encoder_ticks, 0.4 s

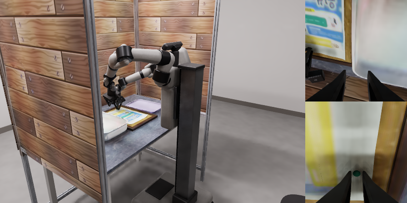R joints -61 0 -73 -54 -3 40 -62, 570 3 34, 0 0 -100, 100 5 0, 15. L joints -103 64 -113 -107 -46 -26 -21, 406 214 174, 34 -16 -93, -7 98 -19, 29. Torso joints 579. Base. Camera -768 1194 739, 59 -73 -34, -78 -63 0
1354,2052,1217,1439,2008,2503,1340,15,873,2780,761,829,1520,1754,1815,29,579,0,0,2048

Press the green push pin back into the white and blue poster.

1251,2151,1192,1275,2091,2552,1312,16,873,2780,761,829,1520,1754,1815,30,579,0,0,2049
